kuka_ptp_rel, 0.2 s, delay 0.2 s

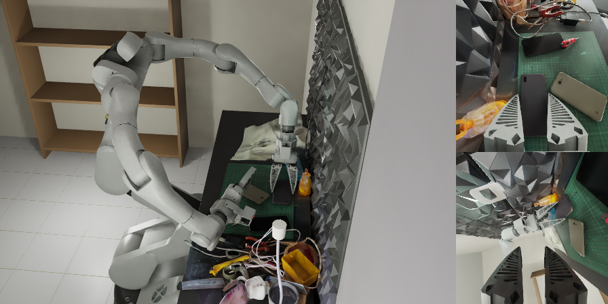R joints -2 -71 -118 -77 137 -51 64, 455 -143 172, 35 94 4, -26 14 -95, 60. L joints -14 17 108 -59 -44 26 -53, 583 -23 26, -1 -37 -93, -100 3 0, 72. Camera 525 -1549 1244, -9 82 -56, 99 11 0

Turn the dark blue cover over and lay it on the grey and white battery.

R: GRIP(60.2)
L: PTP_REL {A1 -0.08, A2 -0.51, A3 0.17, A4 0.18, A5 0.15, A6 0.53, A7 -0.05}
L: GRIP(61.7)
